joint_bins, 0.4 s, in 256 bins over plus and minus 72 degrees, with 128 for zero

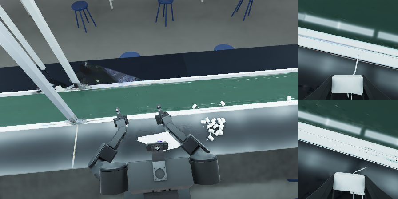R joints -26 13 42 -95 -20 -25 72, 481 -70 78, 55 17 -82, 29 -96 0, 39. L joints 25 -25 -37 96 23 50 -72, 489 230 75, 55 12 -83, 23 -97 1, 38. Camera -150 38 1263, 56 -3 -82, -9 -100 -3

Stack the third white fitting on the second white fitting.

136 133 127 125 126 129 121 66 121 125 125 132 136 116 138 67
